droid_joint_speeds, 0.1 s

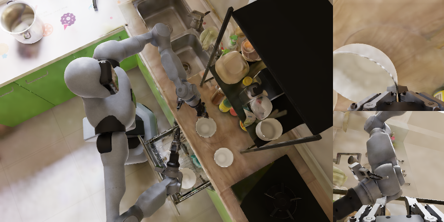R joints -48 -1 -29 111 -59 20 69, 309 -169 667, 27 92 29, -29 -21 93, 30. L joints -3 -62 50 -105 60 -23 59, 513 -92 482, 48 -38 -79, 34 91 -23, 3. Camera 222 -351 1873, 3 23 -97, 99 -14 0

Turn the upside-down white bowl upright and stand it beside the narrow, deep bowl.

[0.00, 0.00, 0.00, 0.00, 0.00, 0.00, 0.00, 0.67, 0.03, 0.00, 0.04, 0.03, 0.07, 0.02, -0.07, 1.00]
